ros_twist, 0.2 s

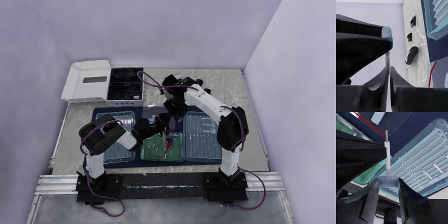R 284 -80 148, 13 10 -99, 62 -78 0, 31. L 306 -44 138, 46 -89 -6, -5 4 -100, 4. Camera -177 2 965, 52 -3 -86, -2 -100 3

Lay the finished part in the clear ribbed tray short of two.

right_twist: {linear: {x: 0.003, y: 0.002, z: 0.000}, angular: {x: 0.01, y: -0.01, z: -0.01}}
right_gripper: {position: 0.000}
left_twist: {linear: {x: -0.002, y: -0.002, z: 0.000}, angular: {x: 0.00, y: 0.00, z: 0.00}}
left_gripper: {position: 0.000}
